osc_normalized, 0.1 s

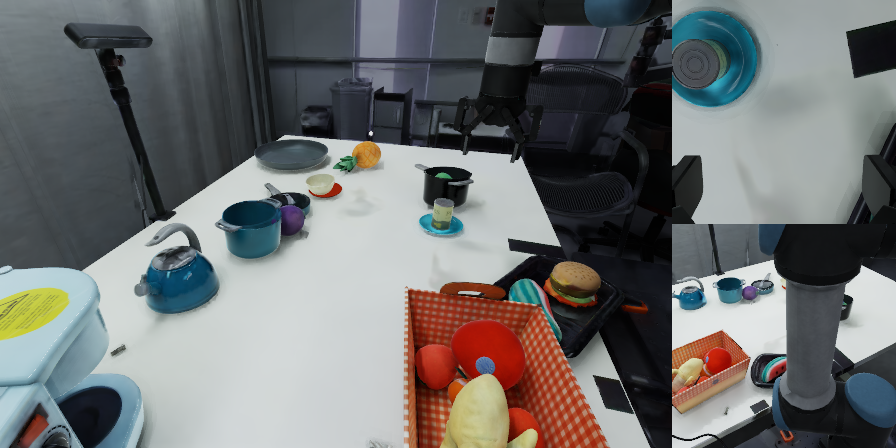R 423 -161 205, -1 0 -100, -97 24 1, 77. Camera 503 538 425, 26 -82 -50, -95 -30 0

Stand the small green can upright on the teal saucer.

[-0.018, 0.017, 0.016, -0.001, -0.001, -0.026, -1.00]
